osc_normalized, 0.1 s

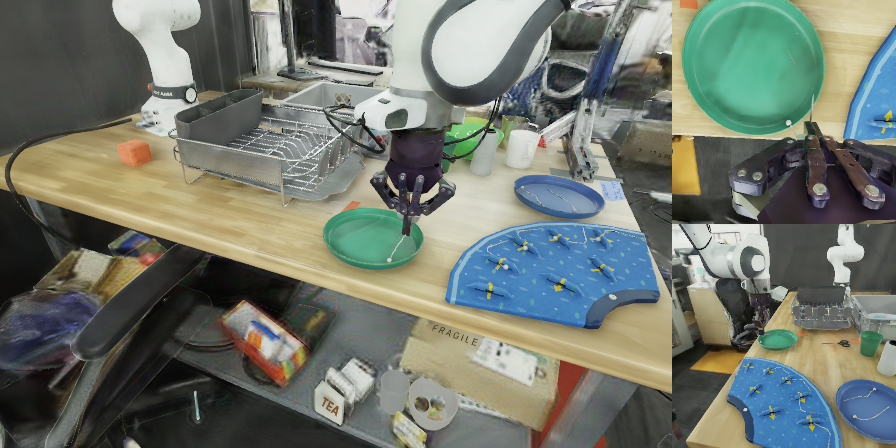R 582 190 85, -4 0 -100, -72 -69 3, 1. Camera 179 524 414, 75 -38 -54, -44 -90 2

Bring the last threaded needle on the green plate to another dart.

[-0.088, -0.035, -0.028, 0.003, 0.000, -0.095, 1.00]
